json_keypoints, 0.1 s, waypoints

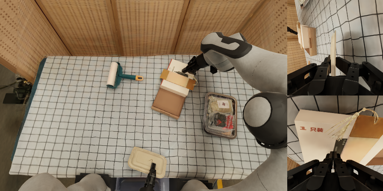R 653 -211 69, -1 56 -83, -98 17 13, 1. L 115 -36 75, 79 -19 -58, -56 16 -81, 11. Camera 164 18 871, 36 1 -93, 5 -100 1
{"right": {"points": [654.2, -278.1, 168.7, 663.6, -213.4, 67.6, 642.7, -209.6, 70.3]}, "left": {"points": [20.6, -13.6, 145.2, 106.6, -33.7, 62.5, 124.2, -38.7, 88.0]}}

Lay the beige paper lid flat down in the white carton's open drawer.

{"right": {"points": [653.8, -278.2, 169.2, 662.6, -213.2, 68.2, 643.0, -209.7, 70.7]}, "left": {"points": [21.4, -11.8, 146.6, 110.6, -32.9, 68.5, 121.9, -36.2, 84.9]}}
